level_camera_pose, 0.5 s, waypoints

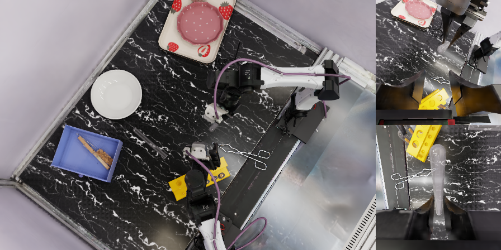R 120 1293 276, -30 78 -55, -81 9 58, 17. L 64 1256 168, 19 28 94, 95 -28 -11, 52. Camera 1494, 0 98 19, 100 0 0
R530823319470578445419509558017 L516814292519528594595472489052

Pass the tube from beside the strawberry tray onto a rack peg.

R526820314468569435412504548002 L519810301522519596594470484052
